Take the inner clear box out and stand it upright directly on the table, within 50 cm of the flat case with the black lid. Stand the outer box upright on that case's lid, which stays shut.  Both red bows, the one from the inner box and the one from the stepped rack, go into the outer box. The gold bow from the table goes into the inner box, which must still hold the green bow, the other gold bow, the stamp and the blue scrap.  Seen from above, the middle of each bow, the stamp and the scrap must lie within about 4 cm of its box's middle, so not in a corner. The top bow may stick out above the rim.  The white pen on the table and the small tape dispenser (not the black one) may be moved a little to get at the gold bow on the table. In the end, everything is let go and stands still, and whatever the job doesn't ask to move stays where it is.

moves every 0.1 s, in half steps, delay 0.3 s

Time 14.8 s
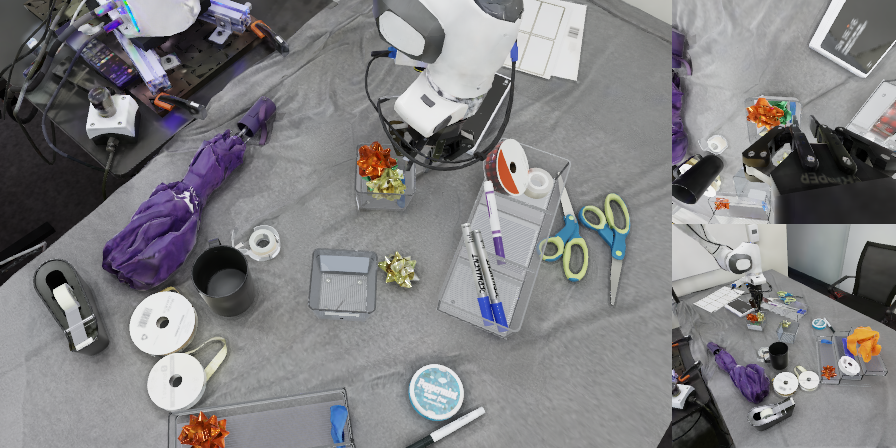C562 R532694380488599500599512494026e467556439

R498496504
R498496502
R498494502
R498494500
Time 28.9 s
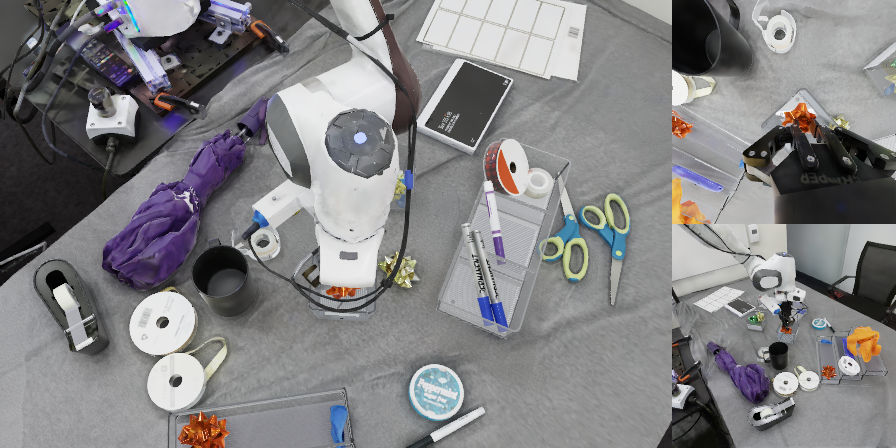C562 R501696331496600501575502566024e454563414

R509518489497500490490
R507520492498500492490
R507516492500500492490
R509512491500500492490
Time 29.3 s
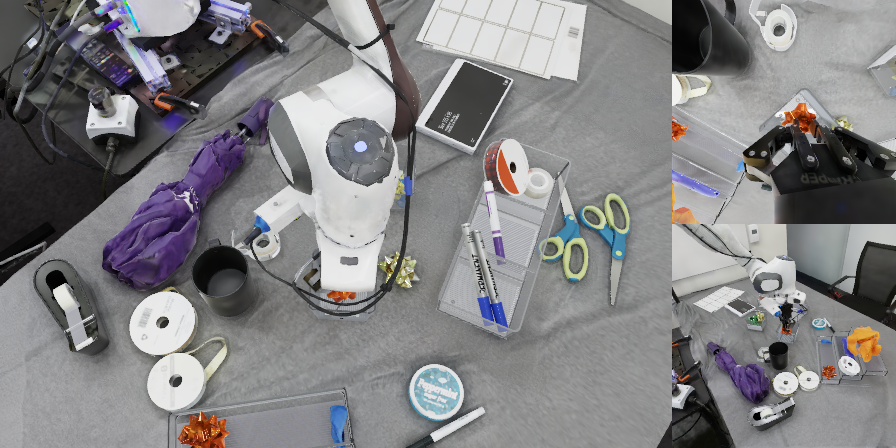C562 R501699331496600501575502566024e455565413

R509506491498500492490
R509502491497498490540
R509502491497500490540
R508502494500500492540
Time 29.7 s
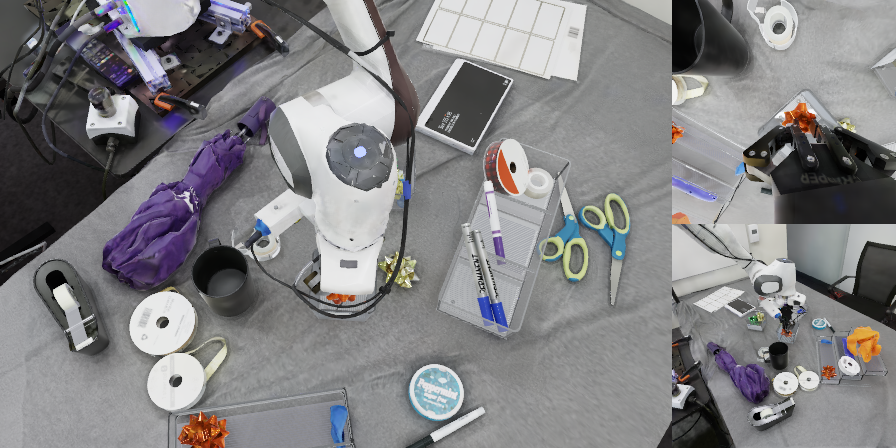C562 R501701331496600501575502566024e455566413

R504502496500498494539
R502502498500498496529
R500502500500498496519
R500500502500500498510
